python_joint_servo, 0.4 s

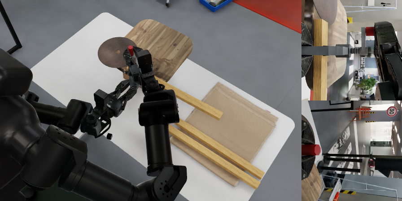R joints -36 -50 42 -113 -53 17 16, 527 -8 332, 50 85 -16, 87 -50 2, 18. L joints -18 9 -66 -98 19 6 72, 477 -57 210, 99 9 -7, 9 -100 1, 14. Camera -68 -611 1270, 41 35 -84, 64 -77 -1
right.servo_j([-0.620, -0.868, 0.731, -1.966, -0.927, 0.299, 0.285])
right.gripper.move(0.018)
left.servo_j([-0.319, 0.161, -1.156, -1.711, 0.328, 0.100, 1.262])
left.gripper.move(0.014)

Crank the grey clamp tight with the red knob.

right.servo_j([-0.698, -0.814, 0.735, -1.821, -0.911, 0.298, 0.379])
right.gripper.move(0.000)
left.servo_j([-0.320, 0.163, -1.155, -1.722, 0.328, 0.112, 1.264])
left.gripper.move(0.000)
